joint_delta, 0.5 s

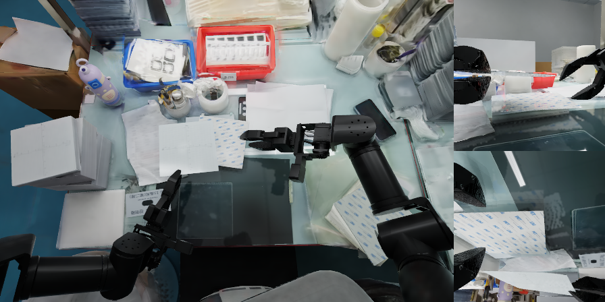R joints -36 -24 28 -58 78 -66 9, 488 -37 51, 20 82 -54, 13 52 84, 61. L joints 127 119 54 -121 -7 48 65, 374 183 104, 92 -40 -7, -6 3 -100, 3. Camera 211 26 849, 29 1 -96, -4 -100 -2

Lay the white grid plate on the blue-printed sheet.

R512499469451417491650506 L508511505508504504504497
